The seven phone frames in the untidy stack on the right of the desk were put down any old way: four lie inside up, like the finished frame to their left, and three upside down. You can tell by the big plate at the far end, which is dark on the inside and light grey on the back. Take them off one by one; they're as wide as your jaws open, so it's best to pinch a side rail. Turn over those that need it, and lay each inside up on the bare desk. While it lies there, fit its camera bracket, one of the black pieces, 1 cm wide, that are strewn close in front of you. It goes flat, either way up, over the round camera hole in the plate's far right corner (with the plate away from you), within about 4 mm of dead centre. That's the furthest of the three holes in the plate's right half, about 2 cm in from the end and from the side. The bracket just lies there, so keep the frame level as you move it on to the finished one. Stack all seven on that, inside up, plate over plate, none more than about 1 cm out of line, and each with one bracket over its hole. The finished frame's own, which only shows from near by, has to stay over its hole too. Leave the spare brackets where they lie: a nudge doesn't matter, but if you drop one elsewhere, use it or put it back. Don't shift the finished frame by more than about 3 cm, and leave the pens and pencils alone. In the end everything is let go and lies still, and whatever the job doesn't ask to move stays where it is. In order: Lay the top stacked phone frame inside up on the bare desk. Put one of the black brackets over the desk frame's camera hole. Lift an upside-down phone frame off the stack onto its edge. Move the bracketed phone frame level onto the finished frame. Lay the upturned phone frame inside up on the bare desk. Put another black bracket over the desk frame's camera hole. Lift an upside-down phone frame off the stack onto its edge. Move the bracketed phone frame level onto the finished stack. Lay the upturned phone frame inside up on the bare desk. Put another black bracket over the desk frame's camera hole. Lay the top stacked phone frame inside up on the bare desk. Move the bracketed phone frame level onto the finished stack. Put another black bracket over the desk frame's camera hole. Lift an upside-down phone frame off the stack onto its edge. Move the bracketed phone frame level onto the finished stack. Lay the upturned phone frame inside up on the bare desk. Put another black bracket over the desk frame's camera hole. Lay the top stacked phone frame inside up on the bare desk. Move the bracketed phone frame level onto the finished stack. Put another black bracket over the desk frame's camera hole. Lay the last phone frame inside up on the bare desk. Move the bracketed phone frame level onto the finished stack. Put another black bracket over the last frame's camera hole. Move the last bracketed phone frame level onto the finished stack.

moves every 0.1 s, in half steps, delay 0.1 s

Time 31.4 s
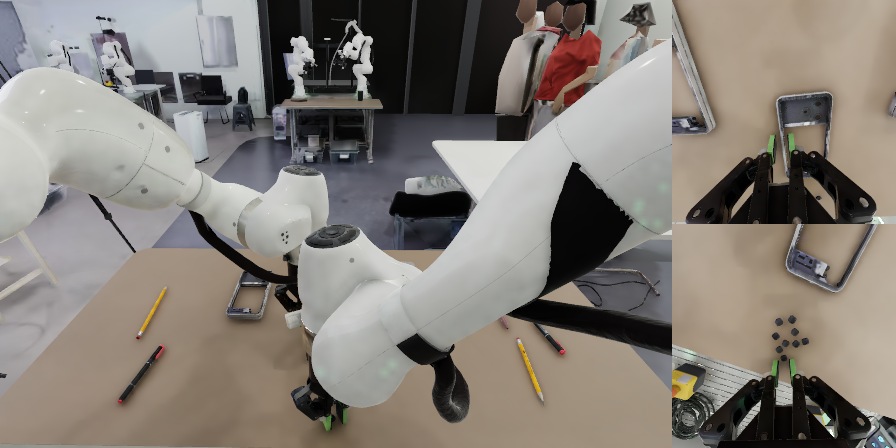C527 R498642355500600500589500545016e579509301 L483639412499600503600500504018e416522326

R498508501 L426462541
R498506501 L397488564497502499500
R501506502 L402494567
R498504501498500501484 L413494558497504497500
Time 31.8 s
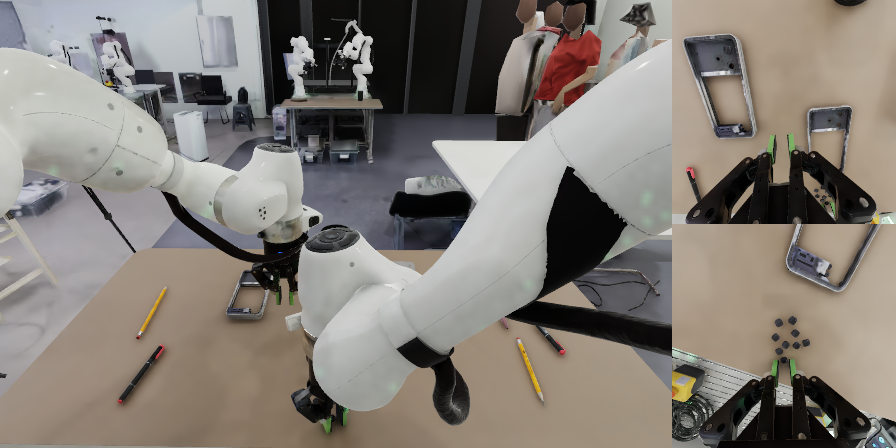C527 R498643355500600500589499545016e579510302 L467632422498600504600502503018e412520325

R500504500498500501484 L419496555497504497500
R500504500498500501486 L437498541
R501504502500498500491 L457498531497502499500
R501484502500498500491 L482498514
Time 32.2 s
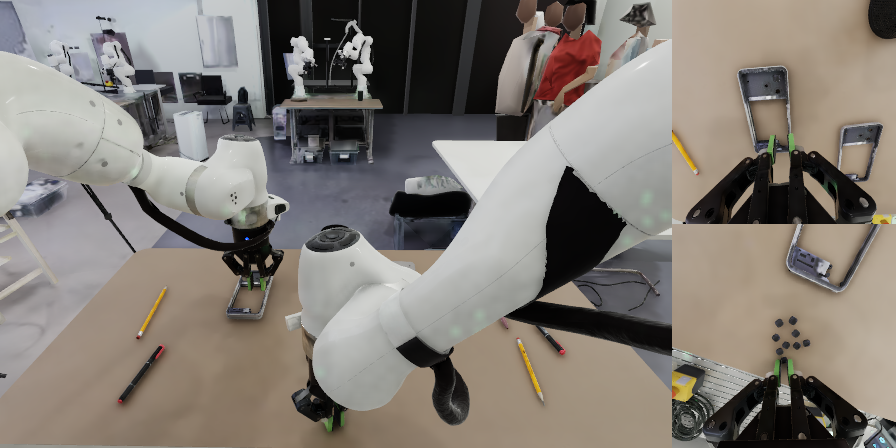C527 R498643355500600500589500545009e579509301 L451632433500600503600500501018e407522328

R501464502500500500491 L488498512
R500448500 L493502505
R500448496
R500468496
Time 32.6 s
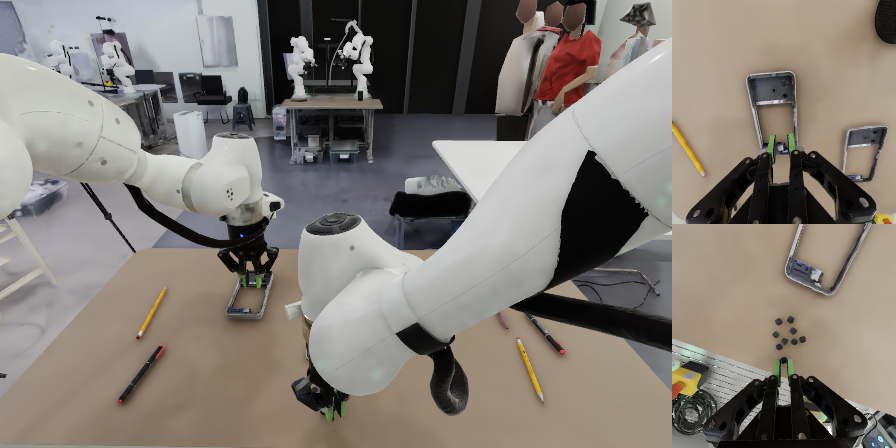C527 R498637356500600501589500545009e580508298 L449631434500600502600500501018e407522329

R499480498
R498488501
R499492498
R499494498
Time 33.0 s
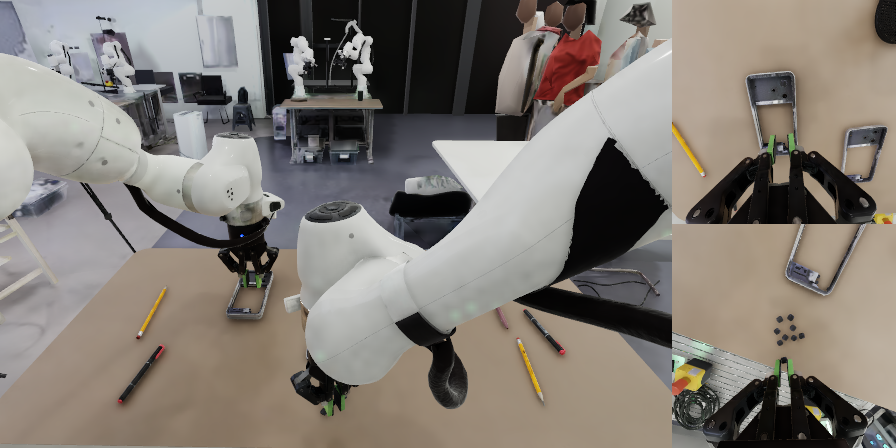C527 R498634356500600500589500545009e581507296 L449631434500600502600500501018e407522329

R499496498
R499496498
R499496498
R499496498
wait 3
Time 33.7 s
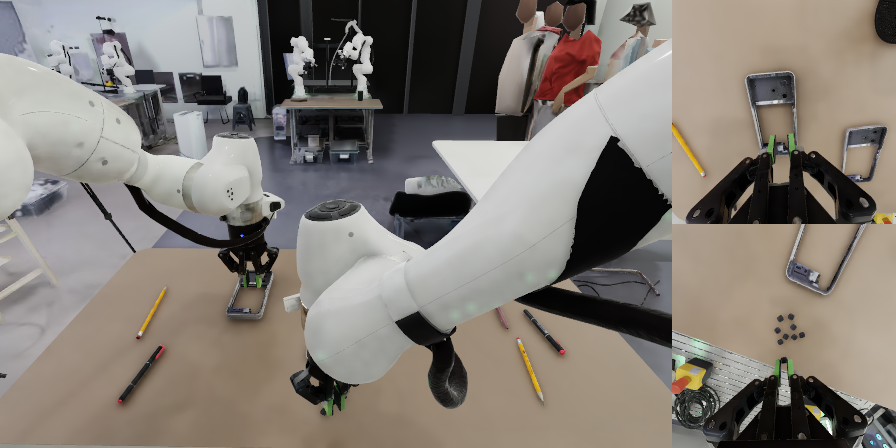C527 R498633355500600500589500546009e581508296 L449631434500600502600500501018e407522329

R500500520500510500491
R499500539500520500491
R498502574500532500491
R494504591499542498491
R495502604499548498491
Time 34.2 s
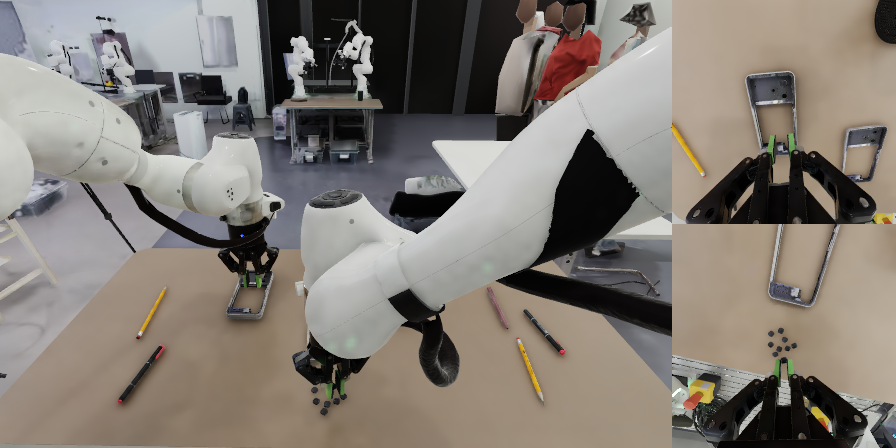C527 R498633365499600500596501528009e580509301 L449631434500600502600500501018e407522329

R493500604499548498491
R496500606502548499491
R495502604501548497491
R493504604501550497491
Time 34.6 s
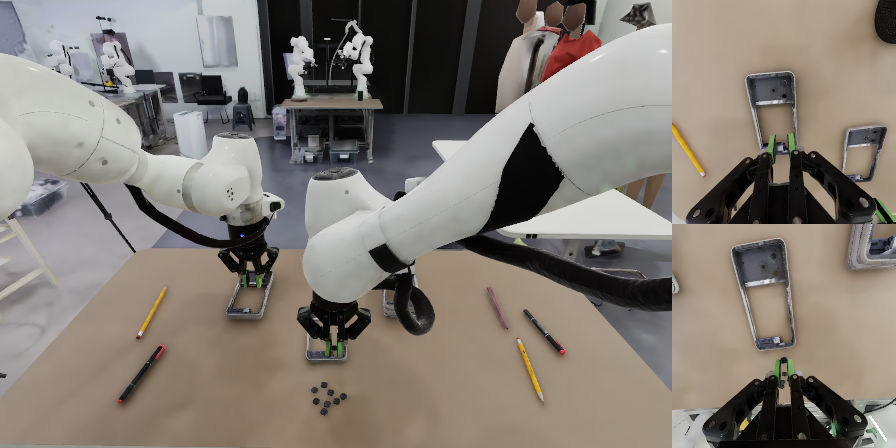C527 R498633387499600500600501492009e577515314 L449631434500600502600500501018e407522329

R492502605499550498491
R495502602499546498491
R496502595499544498491
R493502572501534497491
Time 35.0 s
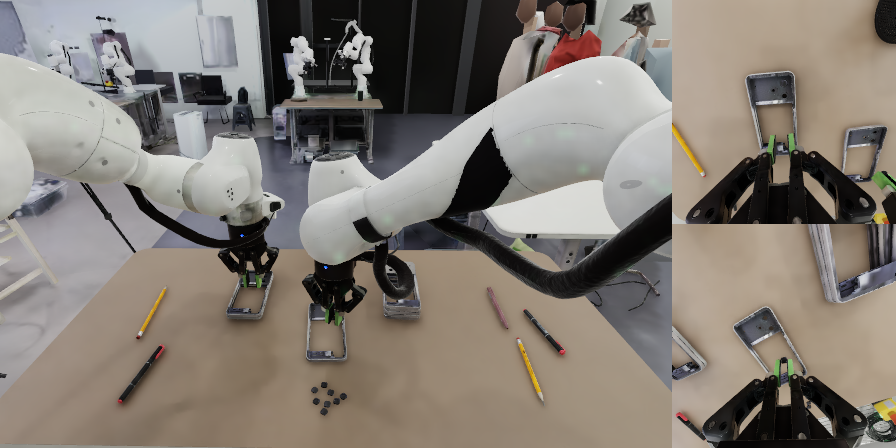C527 R498633408499600499590500457009e573523325 L449631434500600502600500501018e407522329

R494502552501524497491
R497500529502516499491
R500500520502510499491
R499502509
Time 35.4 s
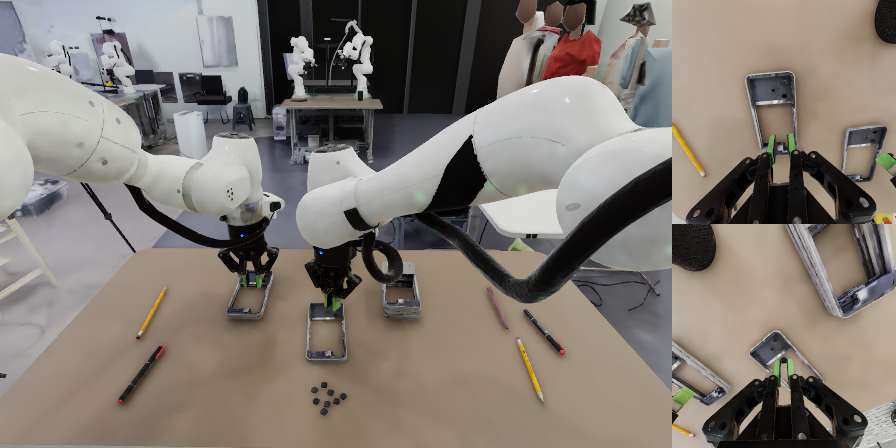C527 R497633418500600500582500443009e570529331 L449631434500600502600500501018e407522329

R497504503
R498504501
hold
hold
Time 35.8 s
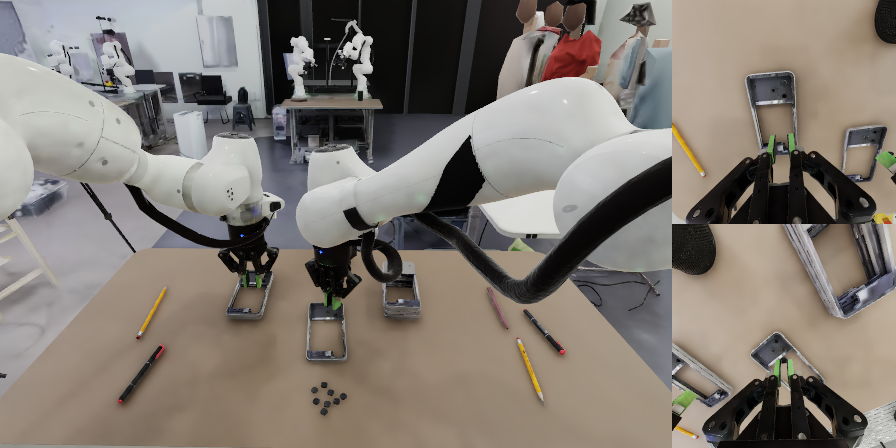C527 R497633418500600500581500442009e569530331 L449631434500600502600500501018e407522329

R500516522
R500528541
R499538539
R498536520
R499522503
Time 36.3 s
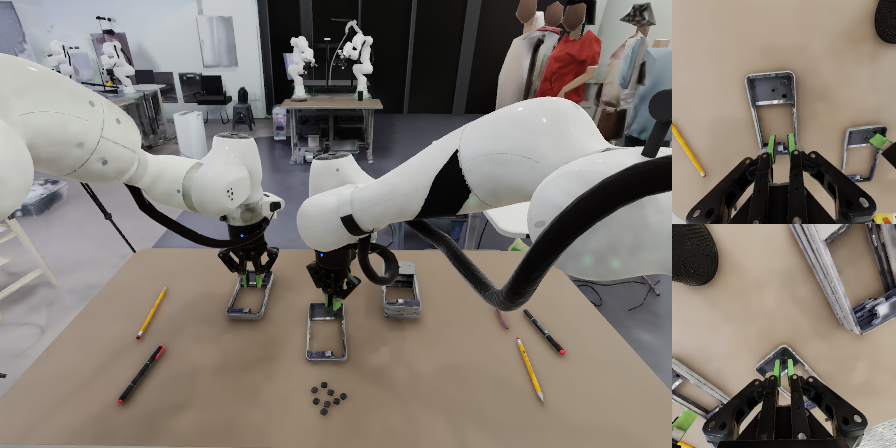C527 R497640424500600500581500441009e568535335 L449631434500600502600500501018e407522329

R501514502
R501512502
R499508503
R499504503500498500514
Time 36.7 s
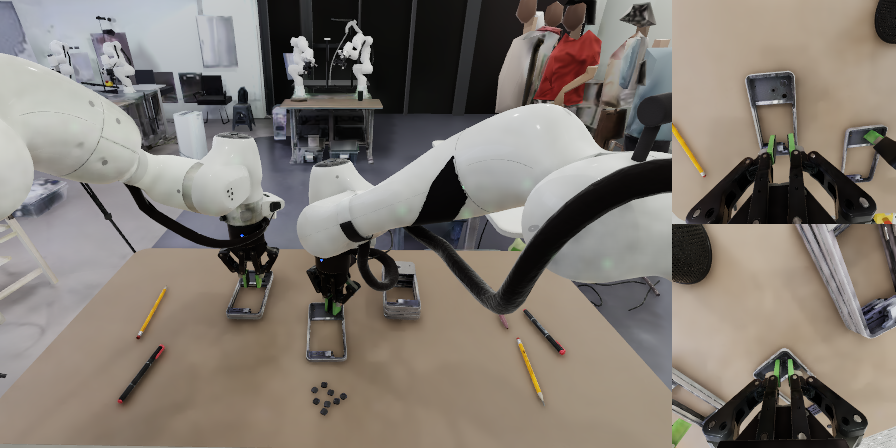C527 R497642424500600500581500442009e567536336 L449631434500600502600500501018e407522329

R501502502500498500505
R501502502500500500505
hold
R500482500
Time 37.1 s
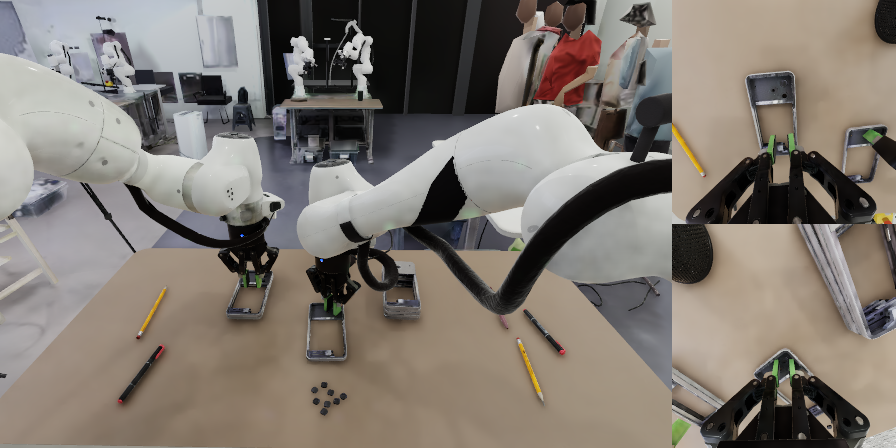C527 R497642424500600500581500442014e567536336 L449631434500600502600500501018e407522329

R500460500
R509426505500496500500 L517500489
R516408506500492500500 L534502477
R550440527502476499500 L560504458
